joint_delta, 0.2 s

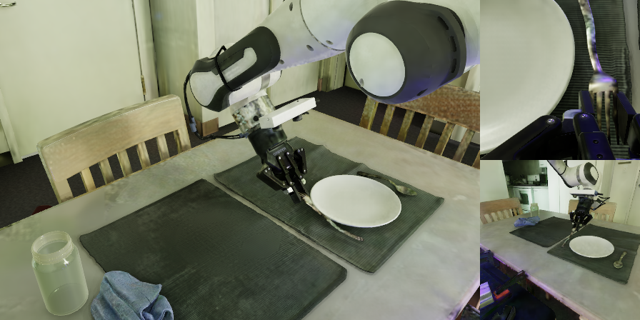R joints -1 62 -14 -62 3 82 -14, 560 -130 62, -67 -3 -74, -1 100 -3, 21. Camera 130 456 565, 62 -60 -50, -69 -72 0

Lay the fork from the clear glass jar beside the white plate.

R487535508542519491504479
